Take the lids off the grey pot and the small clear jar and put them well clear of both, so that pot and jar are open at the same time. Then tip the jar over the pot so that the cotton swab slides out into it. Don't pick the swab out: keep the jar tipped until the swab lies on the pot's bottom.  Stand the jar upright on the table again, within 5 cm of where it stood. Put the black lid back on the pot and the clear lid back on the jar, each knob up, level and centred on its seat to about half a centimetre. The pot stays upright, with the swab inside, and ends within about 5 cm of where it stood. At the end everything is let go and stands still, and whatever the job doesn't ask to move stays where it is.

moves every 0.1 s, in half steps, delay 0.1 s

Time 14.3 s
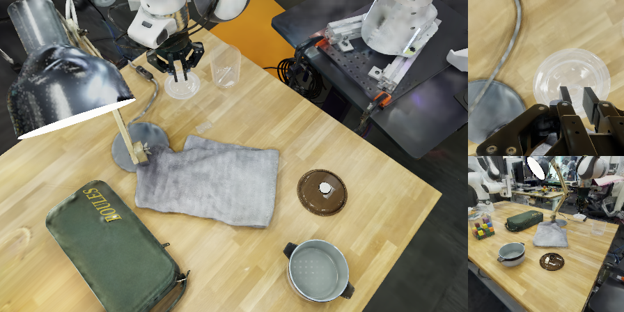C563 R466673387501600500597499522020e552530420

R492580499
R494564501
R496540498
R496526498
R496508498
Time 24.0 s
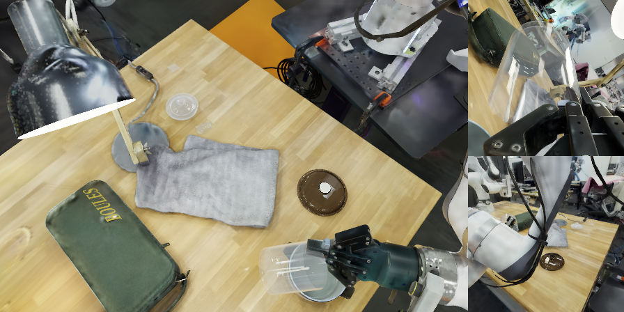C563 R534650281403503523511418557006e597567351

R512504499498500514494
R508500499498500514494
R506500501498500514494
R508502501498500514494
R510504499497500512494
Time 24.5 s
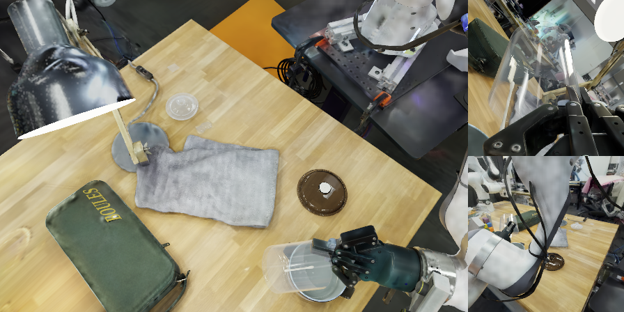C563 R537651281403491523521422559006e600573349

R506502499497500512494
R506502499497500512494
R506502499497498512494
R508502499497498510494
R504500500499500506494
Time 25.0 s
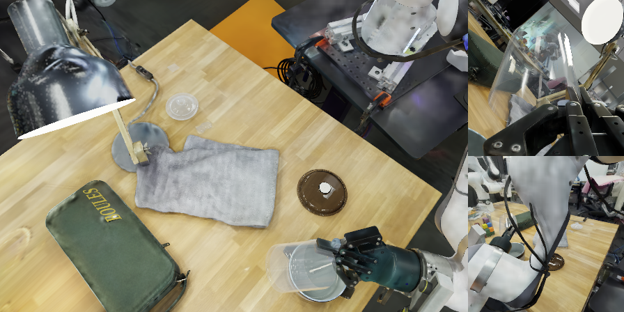C563 R539651281404482523529426561006e603579348

hold
hold
hold
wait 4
R495492513502500496494
R493484529503500492494
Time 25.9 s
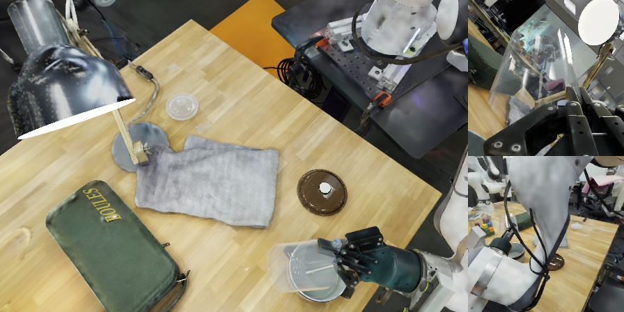C563 R539651282405481523529426560006e602575350

R482480574503502475494
R473484607504504465494
R462494631503508457494
R460506631503510455494
R459510627503518453494
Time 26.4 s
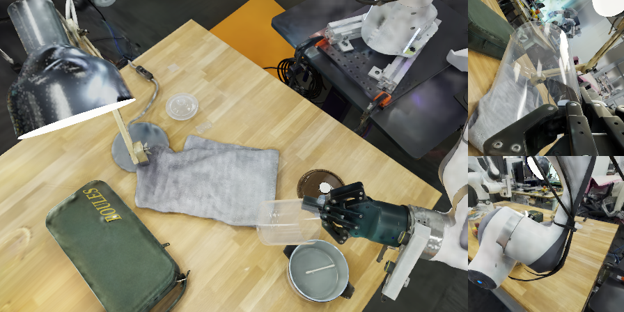C563 R531649307405509530509417555006e592549360

R459502627503522453494
R457492621499528452495
R459488623497532452494
R462486619493536454495
R468488612491538457495
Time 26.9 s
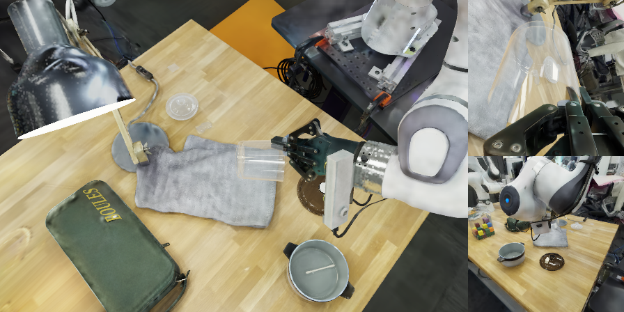C563 R519648339429547553489419557006e581527381

R473492607490540461495
R475492605488542463495
R479496601484542465495
R482498596482544468495
R488500592481546472495
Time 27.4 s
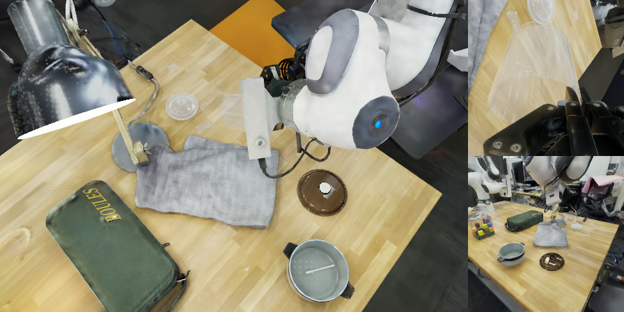C563 R512646367472571565489431571006e577518399

R489502588479546474495
R493504583477546476495
R497504583476548478495
R502506574474548481495
R501506568474548485495
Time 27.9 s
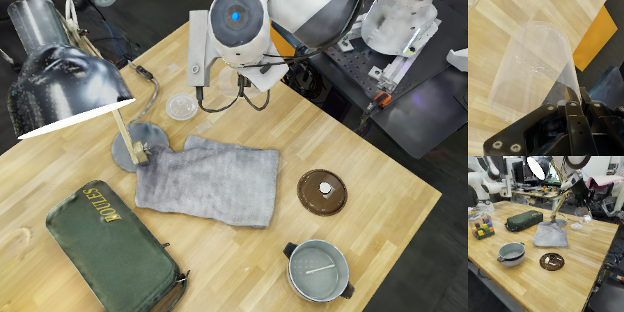C563 R510647389516585551512447584006e574515411

R503508562475548489495
R504510558473548491495
R506512554471550493495
R506512552473550495495
R504512542474550499495
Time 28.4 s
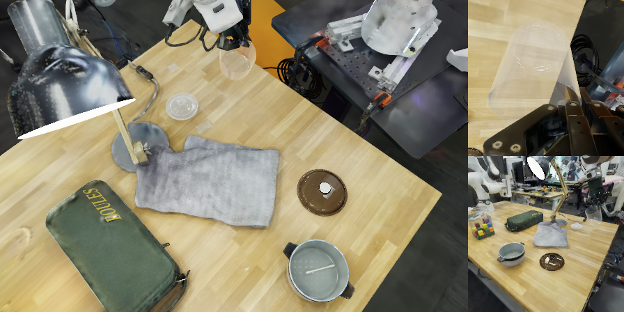C563 R510650404539591516548465580006e573514421

R502512536474552501494
R500514534474552505495
R497518530474550505495
R492530521477550509495
R490536517479552510495
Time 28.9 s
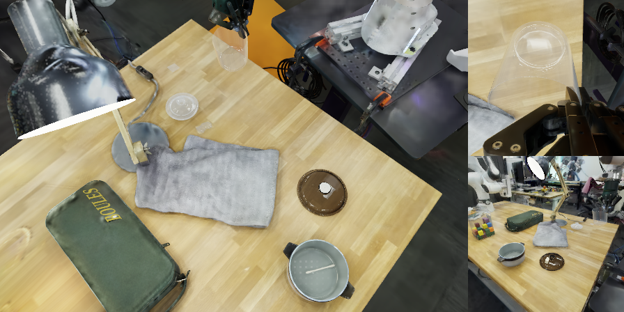C563 R508655413534591477582483554006e573513428

R491556509481552512495
R494568501481552514495
R497576488485544514495
R502574482487536511495
R500556484493520507495
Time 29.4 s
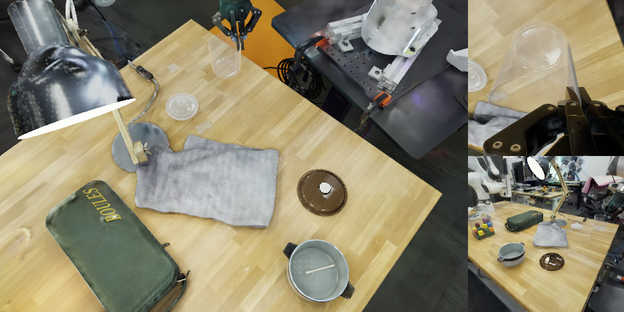C563 R506671413509589454599498516006e567516432

R500542496498506504495
R498518498
R500508496
R502504500
hold
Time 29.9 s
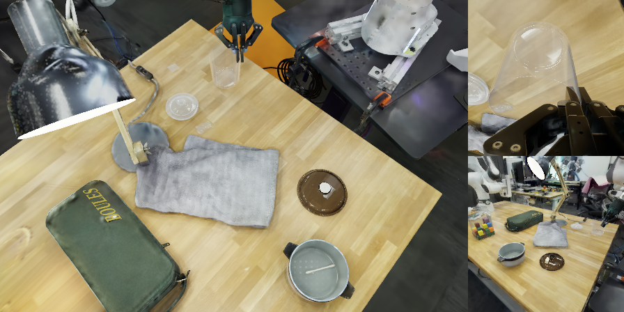C563 R506677412507588454599500514006e562520432

R502502500500502500529
R502502500500502500529
R502502500500500500526e499502512
R502500498500500498516e499500512
R502500502500500498507
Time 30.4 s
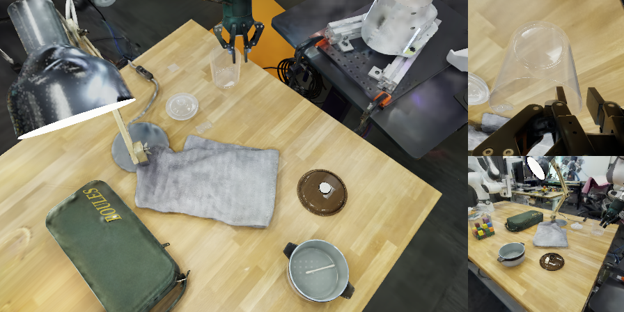C563 R506677412506588454599500513035e562520433

hold
hold
hold
R500482500
R500466500
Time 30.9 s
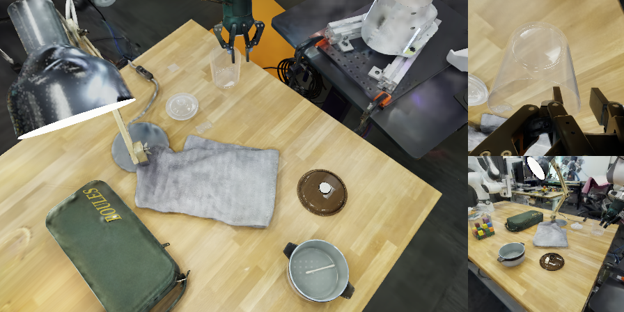C563 R506677412507588454599499513035e564519433

R480434486508500501510
R463418476516500502510
R430444447524500501507
R411482439526500501500
R397520439530500503500
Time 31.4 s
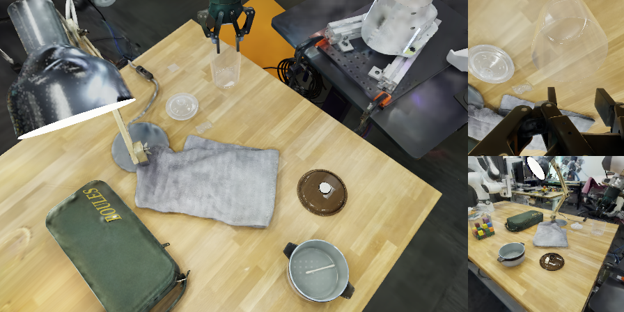C563 R493662403504594467599500514045e569516426

R397526441532500503500
R403530442532500503500
R403542444530502503500
R424568464526502503500
R445580474522500502500
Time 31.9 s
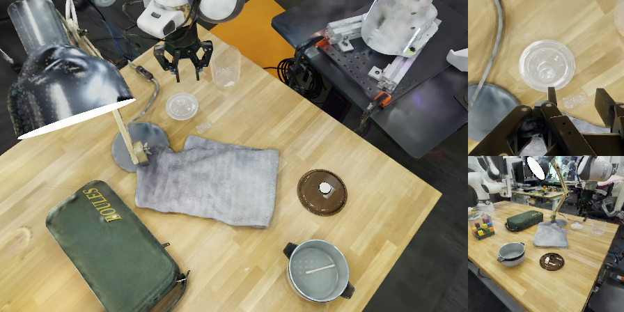C563 R468673388501600493599500513045e554528413

R475574491514500500500
R486564498508500501500
R496542504
R498528502
R498510500
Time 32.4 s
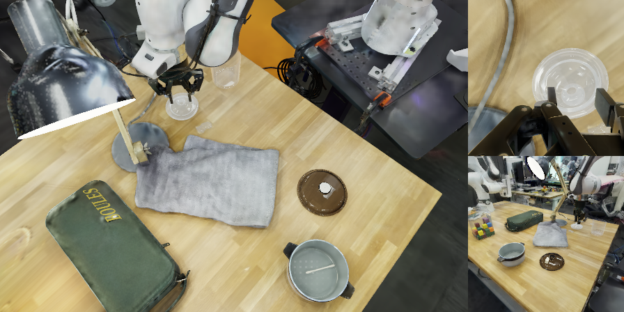C563 R465688387501600500599499513045e546540406

hold
hold
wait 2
R502500498500500500460
R502498498500500500460
R502500498500500500460
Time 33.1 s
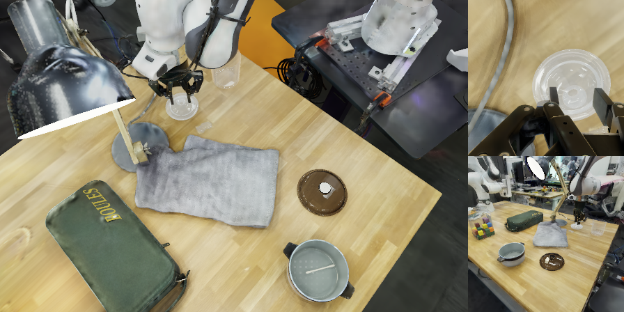C563 R465688386501600500599499513031e546541405

R500500500500500500470
R500500500500500500480
R500498500500500500481
R502480502500500500481
R504460504
R509418507
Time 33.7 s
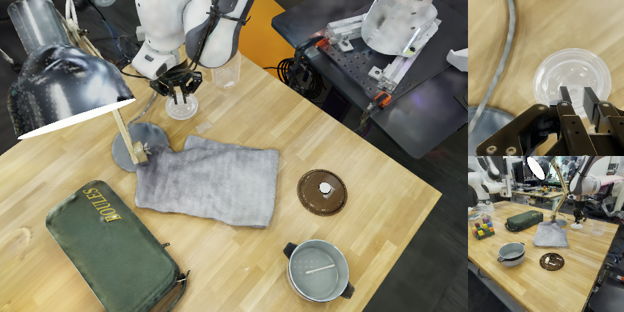C563 R465685386500600499599500513020e549537406

R511392509
R526386521
R542398532
R566440557
R582468570
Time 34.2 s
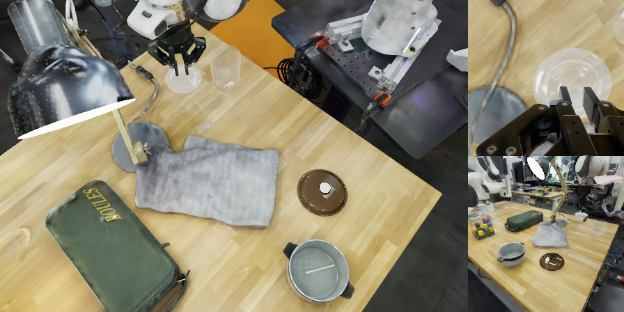C563 R472660393501600500599499513020e562522412

R586496573
R578504566
R553504545
R533502529
R511498511
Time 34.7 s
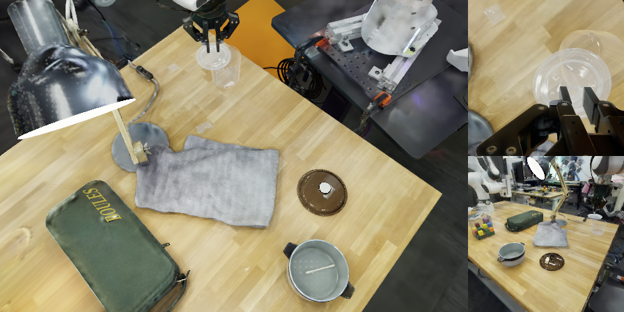C563 R489660407501600500599499513020e572514419

R506498503
R500498502
hold
R509500507
R515500512
R524502520
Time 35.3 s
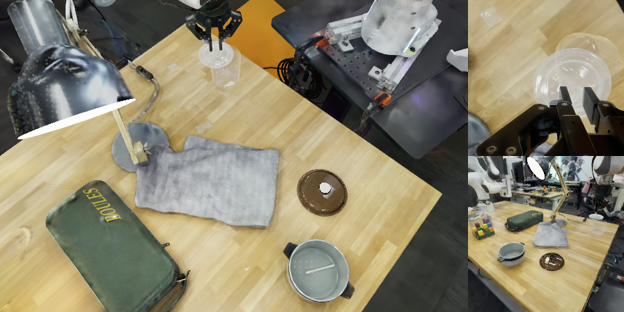C563 R491660409501600500599499513020e574513420

R526502521
R522508518
R515510512
R507514505
R502514502
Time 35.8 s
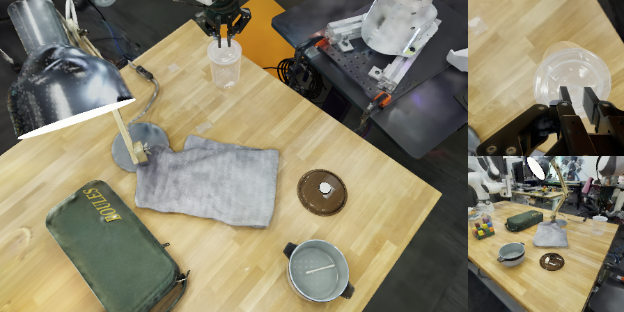C563 R496662413501600500599499513020e575513421

R500516500
R500516498
R498512498
R498510498
R498504500
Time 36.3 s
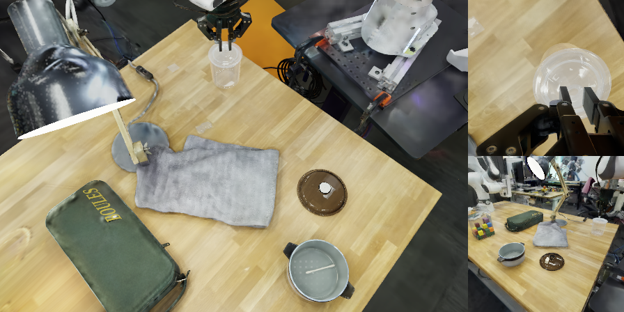C563 R496665413501600500599499513020e573514420

hold
hold
hold
hold
R500500498500500500525
R500500500500500500525
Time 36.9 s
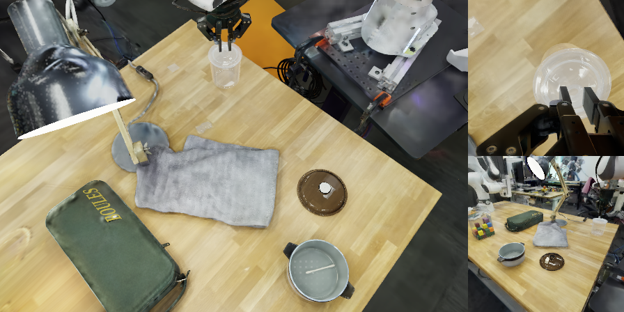C563 R495665413501600500599499513020e573514420

R500500500500500500525
R500500500500500500515
R502482498500500500505
R504466496
R532462456502494500510
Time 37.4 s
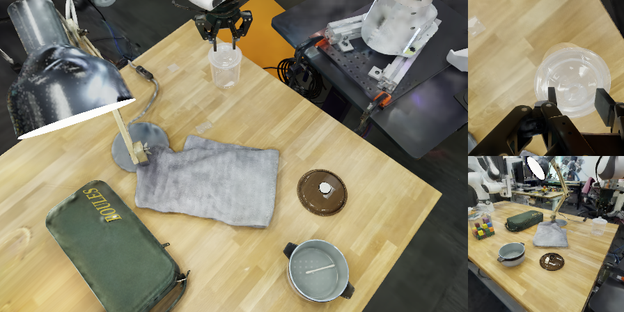C563 R495662412500600499599500513045e575513420

R560476421502486500510
R579504391502480500510
R575520395500478500500
R572528400500476500500
R573528396500472502500
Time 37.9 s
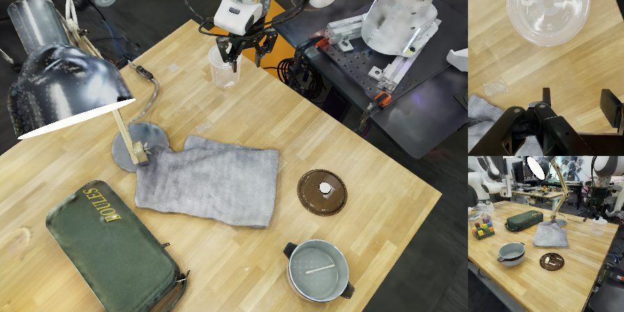C563 R513663387501600500595499532055e582511416

R573528396500470502500
R571528396500472500500
R569528398500472500500
R569528396500470500500
R571528396500470500500
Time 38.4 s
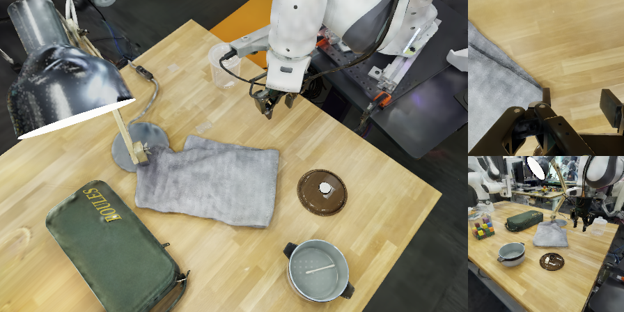C563 R532670359500600500581500558055e582513406

R569528394500472500500
R569528394500474500500
R569530396500474502500
R562536403502478502500
R555542412502482500500
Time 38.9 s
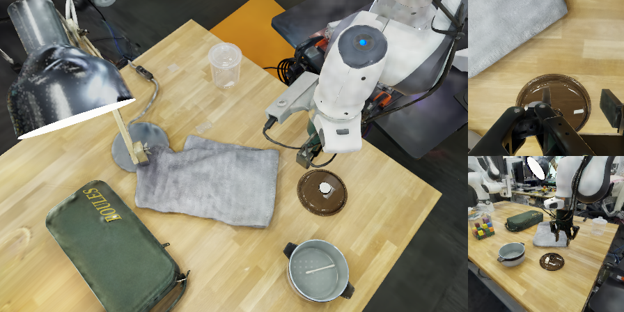C563 R552678332500600500564500577055e581520392

R534550440502488500500
R520556464500494500500
R507544487
R500532496
R494510501
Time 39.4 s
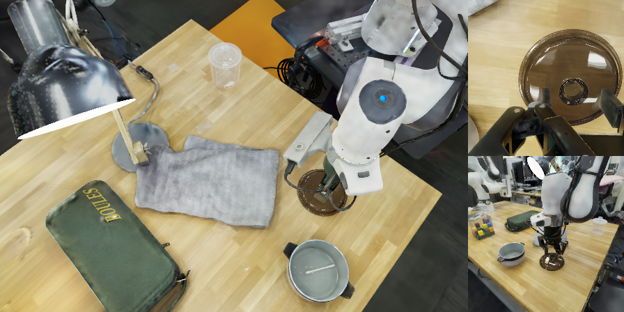C563 R557689323501600500559499580055e579528380

hold
hold
hold
R498498504500500502460
R499498506500500502460
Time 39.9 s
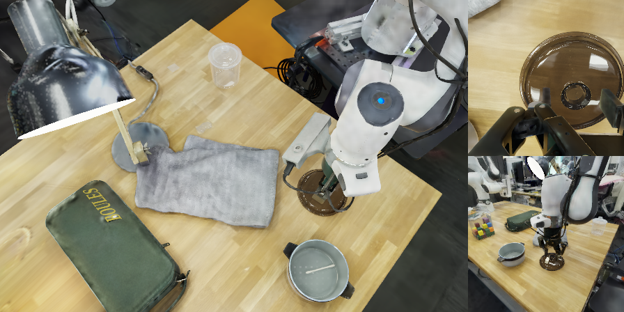C563 R557690323501600500559499580051e579529379

R500498504500500500460
R500500502500500500460
R500500502500500500470
R500500500500500500470
R500480498500500500470
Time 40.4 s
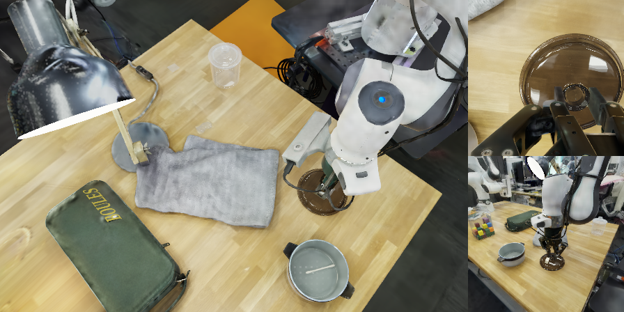C563 R557690323500600501559500580031e581527381

R499460494
R498420482
R497398470
R487412437502498498490
R482440411
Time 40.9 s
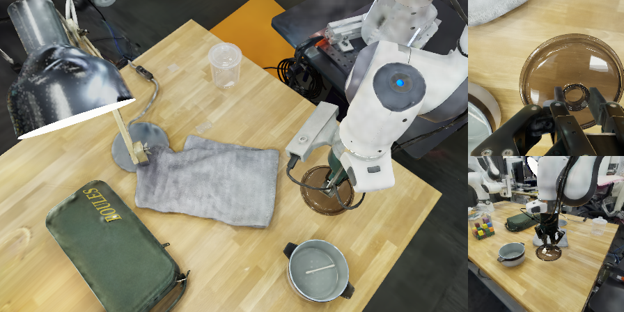C563 R555670316499600500559500581031e584523385

R476486388502498498490
R475506384
R476512390
R475506398500498500490
R483502431
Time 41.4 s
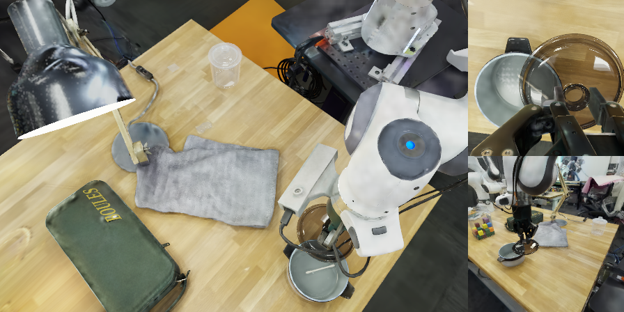C563 R549669288500600500558500582031e581530377

R489502457
R496502484
R497500494
hold
hold
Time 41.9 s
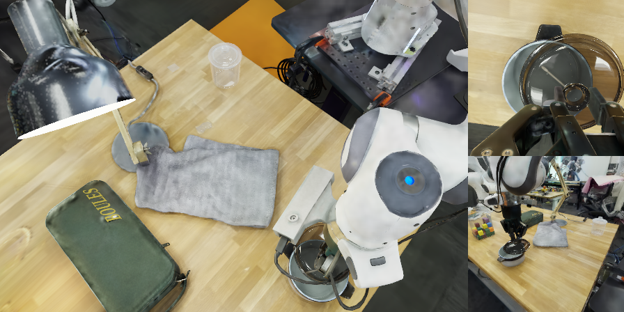C563 R548670282500600500557500582031e580536372

hold
R497500492
R496500482
R493504471
R490506467
R491510473
R494512481
R497514490
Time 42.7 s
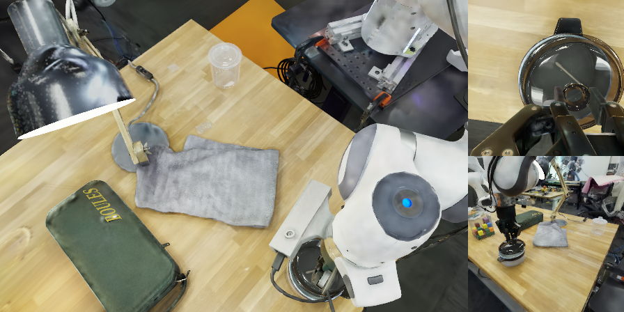C563 R546671276500600500557500582031e579540370

R498514496
R498514498
R500514498
R500512498
R500508498
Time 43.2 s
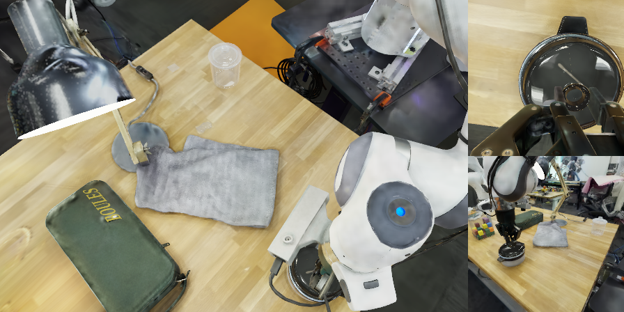C563 R546675275500600501557499582031e579542368

hold
hold
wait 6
R500500500500500500540
R500498500500500500540
R500498500500500500540
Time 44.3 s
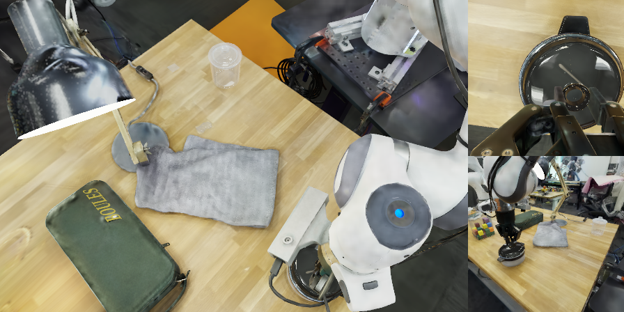C563 R546675275500600500558500582040e579542368

R500498500500500500530
R500486500500500500520
R500474500500500500510
R500446502
R502428504
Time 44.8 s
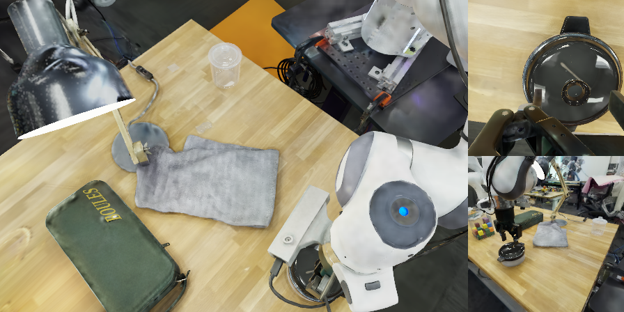C563 R546670275500600500558500582071e579540370

R504418504
R505420506
R502446504
R502466504
R504490502
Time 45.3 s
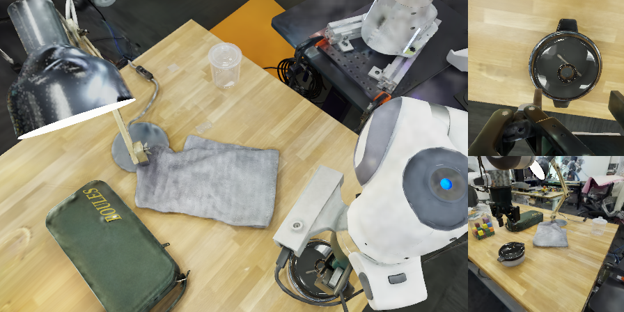C563 R546653275500600500558500582071e582532375

R504498502
hold
hold
hold
hold
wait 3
